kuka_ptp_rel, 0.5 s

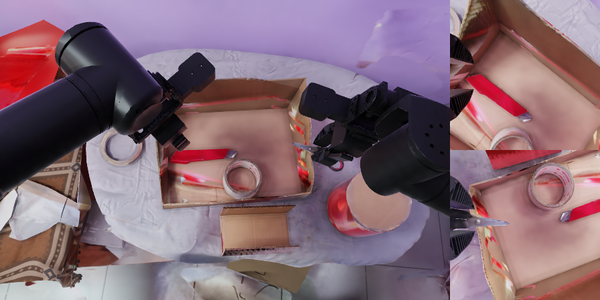R joints -37 -24 62 -105 42 80 85, 411 -85 138, 5 17 -98, 95 -30 0, 26. L joints -68 50 -84 -97 67 65 -3, 452 215 118, 15 -18 -97, -76 -65 0, 31. Camera 156 193 850, 34 -10 -94, -4 -99 10

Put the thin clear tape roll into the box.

R: PTP_REL {A1 2.67, A2 14.60, A3 -0.76, A4 11.92, A5 4.28, A6 6.98, A7 -6.44}
R: GRIP(0.0)
L: PTP_REL {A1 4.59, A2 4.96, A3 6.71, A4 1.11, A5 11.92, A6 -0.74, A7 12.21}
L: GRIP(30.2)
